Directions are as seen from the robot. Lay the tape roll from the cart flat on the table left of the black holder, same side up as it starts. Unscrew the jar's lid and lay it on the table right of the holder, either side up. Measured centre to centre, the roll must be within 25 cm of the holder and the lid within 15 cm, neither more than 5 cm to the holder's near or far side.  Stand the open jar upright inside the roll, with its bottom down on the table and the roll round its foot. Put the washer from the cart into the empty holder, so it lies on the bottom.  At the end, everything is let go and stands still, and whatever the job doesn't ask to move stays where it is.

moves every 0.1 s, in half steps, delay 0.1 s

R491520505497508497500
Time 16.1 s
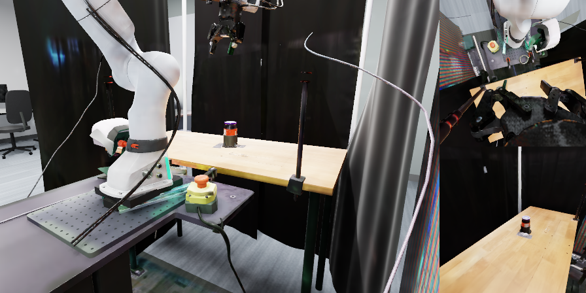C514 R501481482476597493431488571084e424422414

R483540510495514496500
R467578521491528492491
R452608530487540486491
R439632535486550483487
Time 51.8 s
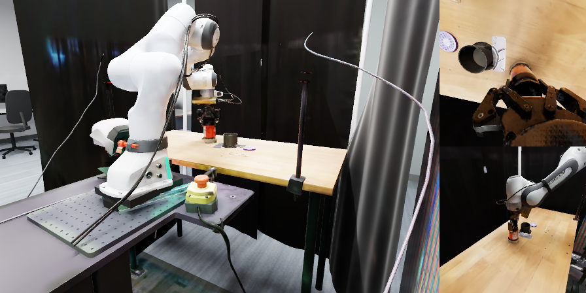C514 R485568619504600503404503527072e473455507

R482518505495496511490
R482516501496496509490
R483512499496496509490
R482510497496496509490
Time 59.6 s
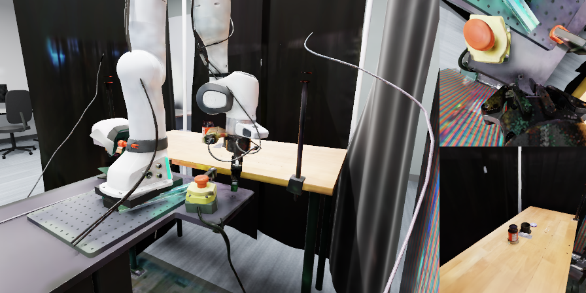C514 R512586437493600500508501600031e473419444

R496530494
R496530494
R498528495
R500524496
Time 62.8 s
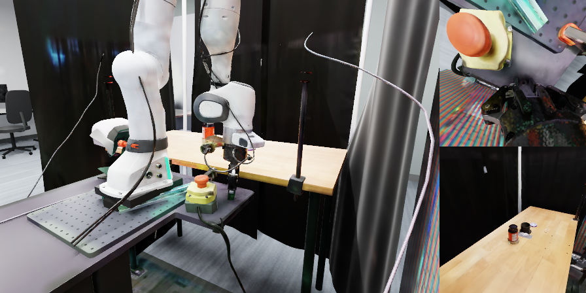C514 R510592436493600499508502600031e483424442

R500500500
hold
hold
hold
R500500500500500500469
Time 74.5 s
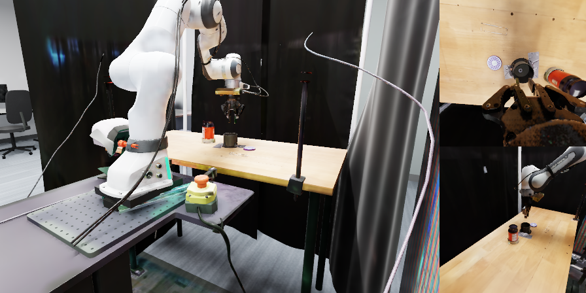C514 R518556595500600498409501542027e476442495

R497506497
R500506500
hold
R500500504
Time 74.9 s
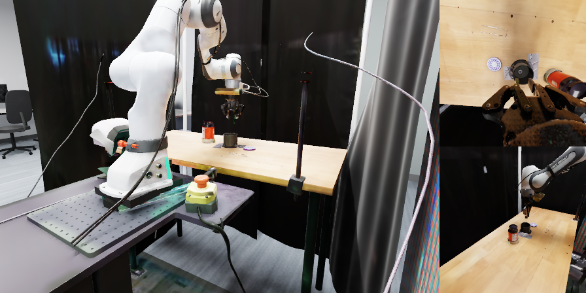C514 R518556594500600497409501542027e476441495

R502500505
R502500505
R502500505
R502500505
R502500505
R502500505
R502500505
R503500503
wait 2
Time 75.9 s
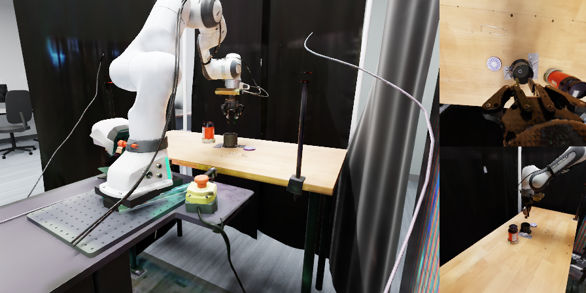C514 R518556594500600498409501542027e476441495

hold
hold
hold
hold
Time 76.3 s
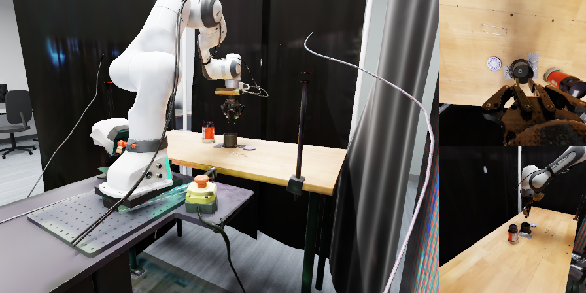C514 R518556594500600498409501542027e476441495

hold
hold
hold
hold
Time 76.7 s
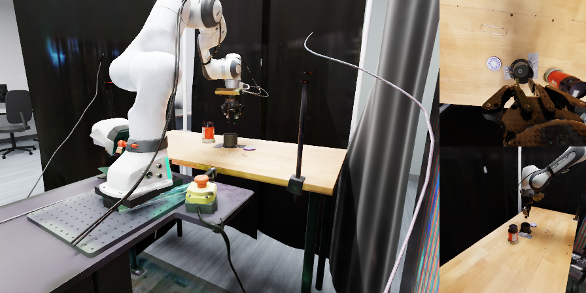C514 R518556594500600498409501542027e476441495

hold
hold
hold
hold
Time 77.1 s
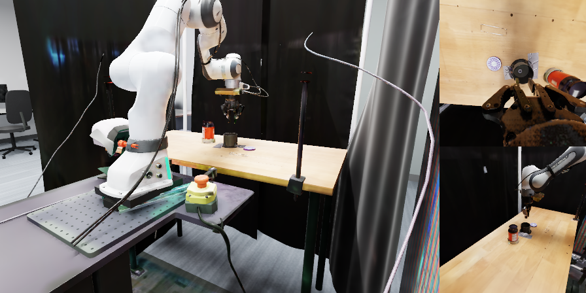C514 R518556594500600498409501542027e476441495

done
